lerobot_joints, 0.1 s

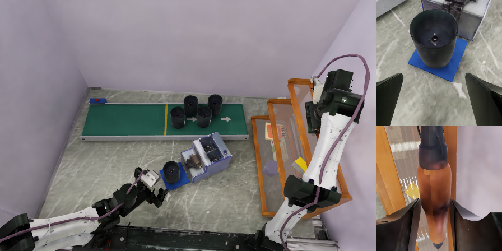R joints -16 110 143 -94 14 -21, 344 -462 322, 38 -36 -85, -5 -93 37, 37. L joints -53 52 7 25 -15 -3, 204 98 85, 75 -58 -32, -61 -79 0, 89. Camera -101 -22 985, 54 2 -84, 6 -100 2
{"right_j1.pos": -16.0, "right_j2.pos": 110.3, "right_j3.pos": 142.9, "right_j4.pos": -93.7, "right_j5.pos": 13.6, "right_j6.pos": -21.3, "right_grip.pos": 42, "left_j1.pos": -53.0, "left_j2.pos": 51.5, "left_j3.pos": 7.5, "left_j4.pos": 24.5, "left_j5.pos": -15.4, "left_j6.pos": -3.4, "left_grip.pos": 100}

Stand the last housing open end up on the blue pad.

{"right_j1.pos": -16.6, "right_j2.pos": 111.1, "right_j3.pos": 141.0, "right_j4.pos": -93.7, "right_j5.pos": 11.0, "right_j6.pos": -22.9, "right_grip.pos": 23, "left_j1.pos": -53.0, "left_j2.pos": 51.5, "left_j3.pos": 7.5, "left_j4.pos": 24.5, "left_j5.pos": -15.4, "left_j6.pos": -3.4, "left_grip.pos": 100}
